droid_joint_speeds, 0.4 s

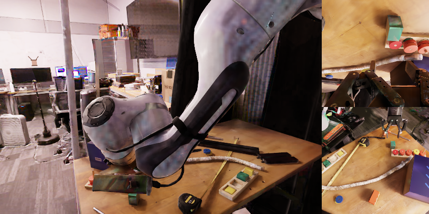R joints 46 18 -19 -120 -46 135 112, 583 177 111, 38 -47 -79, 77 64 -1, 55. Camera 136 475 469, 71 -66 -25, -69 -73 -2

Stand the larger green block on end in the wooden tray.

[0.13, 0.25, 0.01, 0.03, -0.18, 0.05, 0.30, 0.31]
